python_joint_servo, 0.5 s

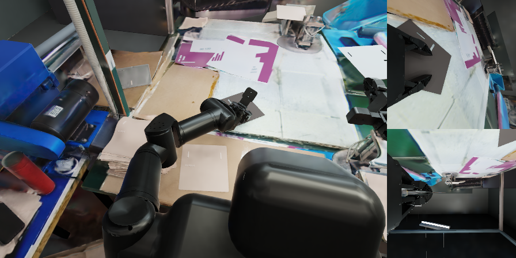R joints -130 -70 144 -107 -15 22 -23, 656 -371 308, 99 13 0, 0 0 100, 2. L joints 113 165 104 -61 67 32 28, 713 27 20, 80 -17 -58, -36 -90 -23, 60. Camera -64 100 802, 61 13 -78, 21 -98 0
right.servo_j([-2.271, -1.219, 2.507, -1.863, -0.262, 0.379, -0.399])
right.gripper.move(0.002)
left.servo_j([1.965, 2.873, 1.819, -1.072, 1.174, 0.563, 0.491])
left.gripper.move(0.060)

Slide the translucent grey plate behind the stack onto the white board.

right.gripper.move(0.000)
left.servo_j([1.947, 2.899, 1.747, -1.109, 1.223, 0.538, 0.515])
